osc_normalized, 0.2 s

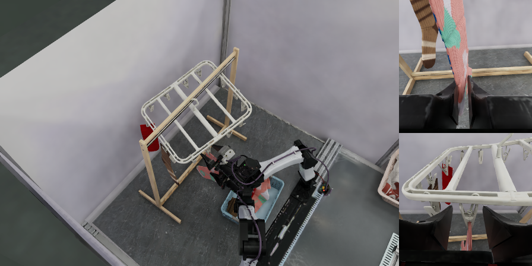R 391 29 407, 97 -13 21, -17 -97 17, 54. L 367 9 204, 100 -6 7, -6 -100 -2, 11. Camera 0 612 1563, 33 -45 -83, -80 -59 0

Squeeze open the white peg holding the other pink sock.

[-0.003, -0.001, -0.002, 0.000, 0.000, 0.000, -0.28, 0.000, 0.000, 0.002, 0.000, 0.000, 0.000, 1.00]
